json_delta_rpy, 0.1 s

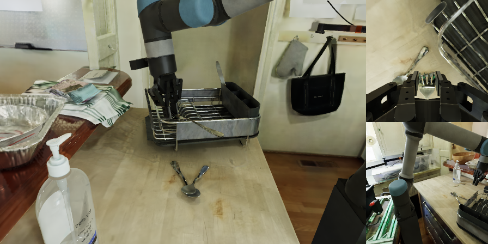R 538 -160 175, -21 12 -97, -51 -86 0, 25. Camera 474 492 461, 4 -90 -44, -100 -6 4

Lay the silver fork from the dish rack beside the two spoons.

{"arm": {"position": {"x": 1.3, "y": 55.6, "z": -13.6}, "rotation": {"roll": 0.0, "pitch": 0.0, "yaw": 6.6}, "grip": 0.00}}
